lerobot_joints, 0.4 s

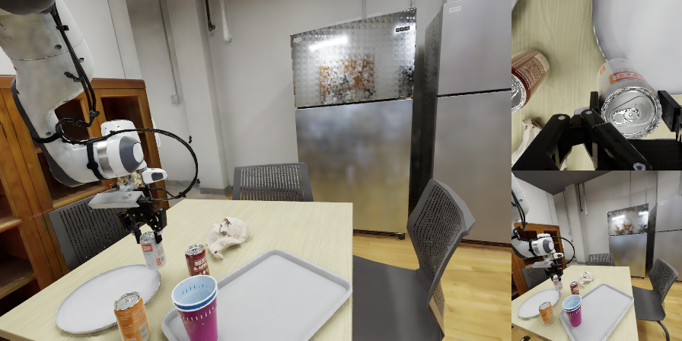R joints 8 21 12 -125 -12 146 20, 531 194 138, 3 -2 -100, -12 99 -2, 58. Camera -20 -358 490, 91 33 -25, 31 -94 -11
{"j1.pos": 7.7, "j2.pos": 21.2, "j3.pos": 12.4, "j4.pos": -125.1, "j5.pos": -11.8, "j6.pos": 146.3, "j7.pos": 20.2, "grip.pos": 67}

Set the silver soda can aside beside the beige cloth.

{"j1.pos": 2.7, "j2.pos": 28.9, "j3.pos": 11.9, "j4.pos": -115.9, "j5.pos": -10.5, "j6.pos": 143.8, "j7.pos": 9.0, "grip.pos": 21}
